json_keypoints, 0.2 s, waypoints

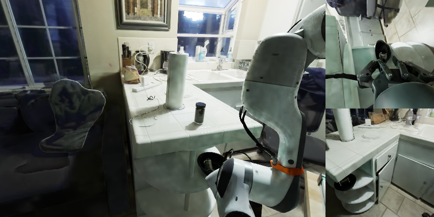R 409 7 111, 33 -82 -47, -19 43 -88, 42. Camera 299 581 657, 57 -72 -40, -78 -63 2
{"arm": {"points": [369.6, 105.2, 167.5, 414.9, -6.4, 138.3, 403.0, 20.5, 83.4]}}

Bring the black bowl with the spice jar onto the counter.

{"arm": {"points": [374.8, 96.1, 144.6, 428.1, -13.7, 122.5, 416.5, 9.8, 65.9]}}
